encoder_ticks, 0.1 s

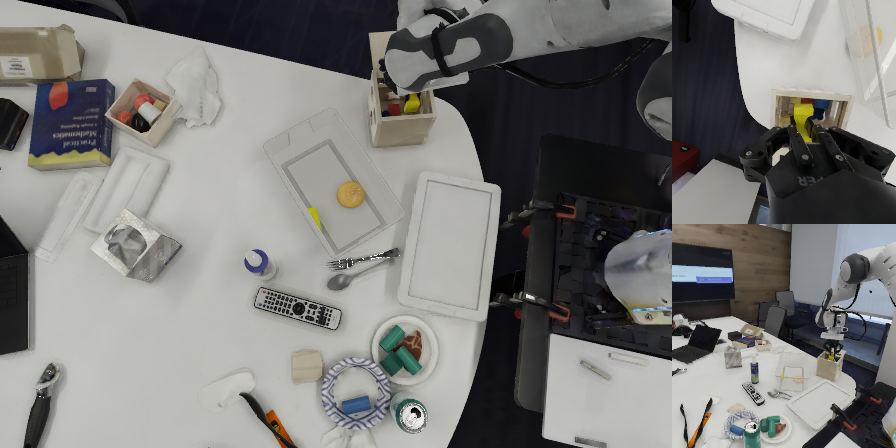R joints -12 44 -22 -106 20 139 24, 503 -332 154, -12 4 -99, 93 34 -10, 22. Camera 569 233 992, 5 -26 -96, -98 -20 0
1917,2545,1795,839,2275,3635,2319,22

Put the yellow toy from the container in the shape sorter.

1883,2619,1830,891,2297,3657,2294,0
